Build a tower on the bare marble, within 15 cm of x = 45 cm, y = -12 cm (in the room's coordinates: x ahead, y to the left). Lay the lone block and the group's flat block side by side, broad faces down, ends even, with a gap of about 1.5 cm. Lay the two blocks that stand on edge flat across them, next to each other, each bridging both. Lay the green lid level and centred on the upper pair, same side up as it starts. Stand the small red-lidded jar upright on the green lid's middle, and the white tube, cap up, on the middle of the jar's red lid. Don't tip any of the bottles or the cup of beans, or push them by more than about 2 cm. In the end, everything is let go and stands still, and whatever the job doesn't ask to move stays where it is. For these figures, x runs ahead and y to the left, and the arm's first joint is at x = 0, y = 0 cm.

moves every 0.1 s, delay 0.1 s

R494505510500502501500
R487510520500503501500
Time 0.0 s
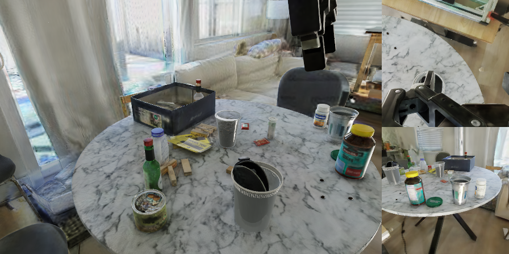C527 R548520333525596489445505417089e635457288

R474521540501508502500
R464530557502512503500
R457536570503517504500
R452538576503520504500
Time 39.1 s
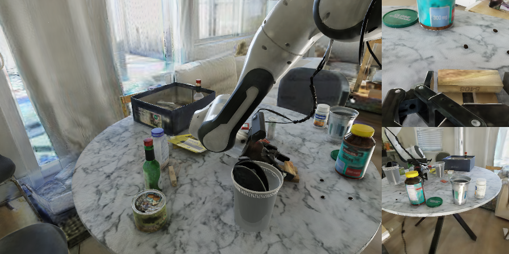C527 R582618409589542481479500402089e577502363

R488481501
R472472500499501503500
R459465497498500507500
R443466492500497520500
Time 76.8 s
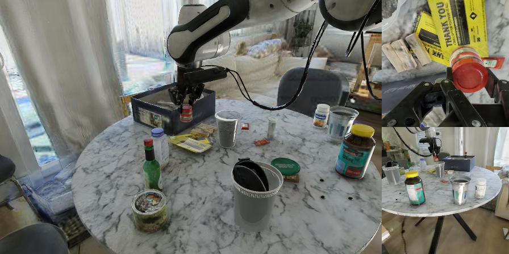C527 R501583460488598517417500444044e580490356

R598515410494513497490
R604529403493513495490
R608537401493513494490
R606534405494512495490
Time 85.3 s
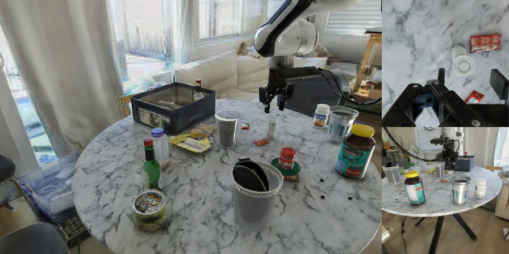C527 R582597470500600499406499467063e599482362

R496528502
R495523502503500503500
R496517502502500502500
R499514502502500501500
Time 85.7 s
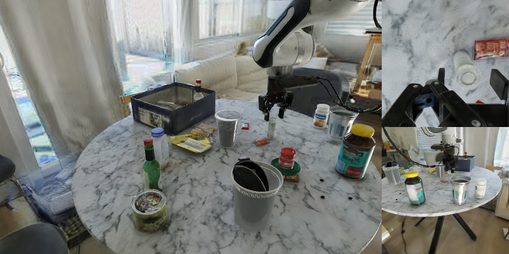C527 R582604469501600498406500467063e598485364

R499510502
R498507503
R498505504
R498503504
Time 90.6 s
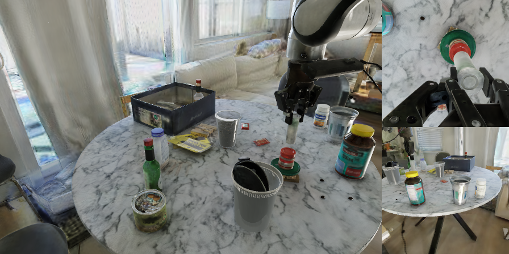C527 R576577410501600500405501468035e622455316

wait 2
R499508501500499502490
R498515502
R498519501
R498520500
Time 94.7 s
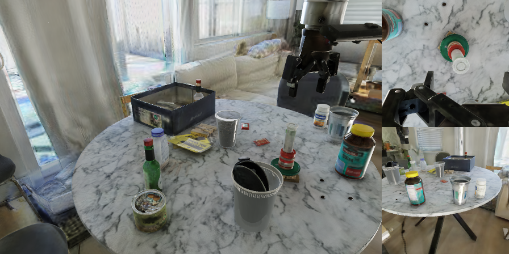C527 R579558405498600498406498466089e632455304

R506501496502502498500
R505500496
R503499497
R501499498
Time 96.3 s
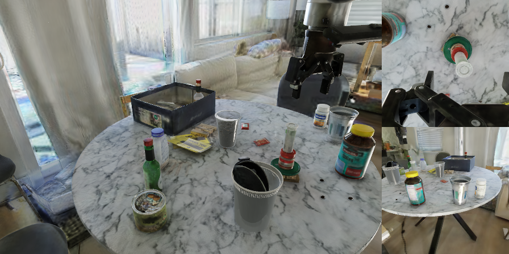C527 R580558404500600500405500468088e634455302

hold
hold
hold
hold
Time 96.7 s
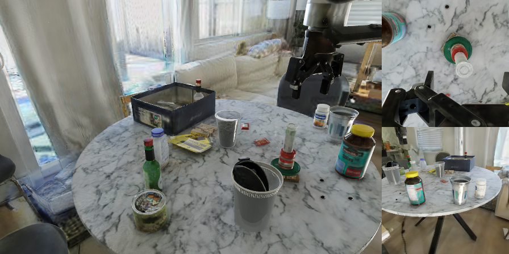C527 R580558404500600500405500468088e633455302

hold
hold
hold
hold
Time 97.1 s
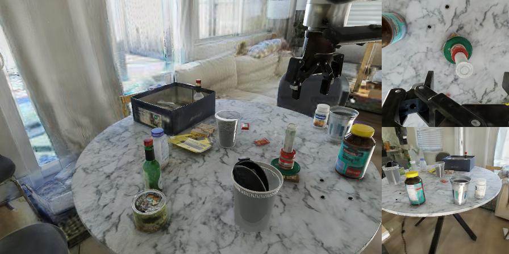C527 R580558404500600500405500468088e633455302

done
